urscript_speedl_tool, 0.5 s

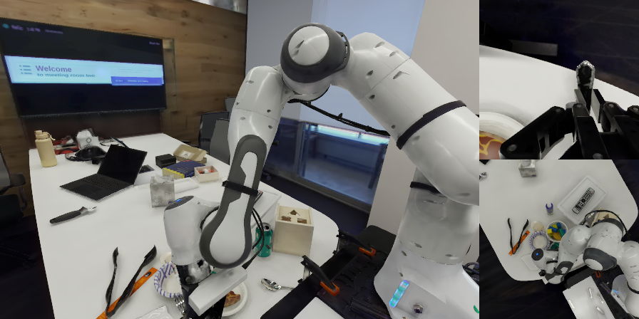R -54 593 386, 22 95 -23, -71 -1 -70, 14. Camera 641, 1 33 94, 100 -3 0

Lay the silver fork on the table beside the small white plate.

speedl(in_tool([-0.028, -0.002, 0.030, 0.01, 0.00, 0.01]), a=5)
rq_move(255)
